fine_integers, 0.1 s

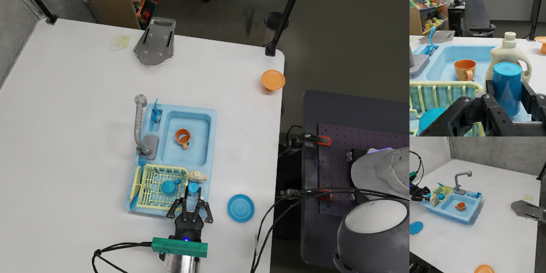R 555 129 146, 5 -98 -17, -100 -5 0, 36. Camera 513 174 829, 5 -31 -95, -99 -15 0
55506,12876,14623,13775,-13069,11548,3624

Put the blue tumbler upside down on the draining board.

55394,12714,14753,13793,-13071,11557,5
